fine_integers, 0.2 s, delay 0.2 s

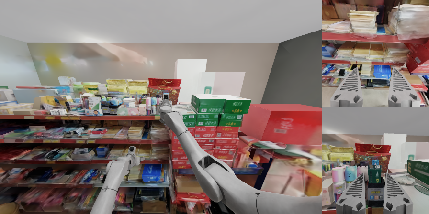R 705 -23 147, 100 -6 -1, -6 -100 -1, 75. L 535 229 -324, 77 0 -64, 2 -100 3, 118. Base. Camera -119 23 335, 96 0 -28, 0 -100 0
70526,-2350,14730,22049,-679,21859,7462,53484,22928,-32395,28293,502,13324,11846,0,0,0

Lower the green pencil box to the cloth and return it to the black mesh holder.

71320,-2621,14833,21967,-690,21827,7484,53494,22927,-32383,28295,501,13318,11846,0,0,0
